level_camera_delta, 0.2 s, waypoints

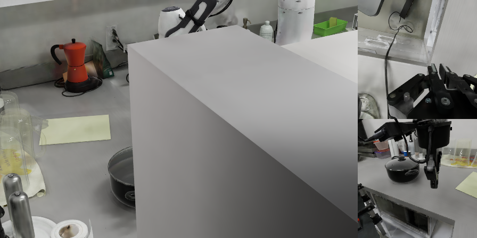R -43 849 1767, -4 100 3, -78 -1 -63, 13. Camera 1025, 0 48 88, 100 0 0

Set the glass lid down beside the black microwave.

R502482398497473495527
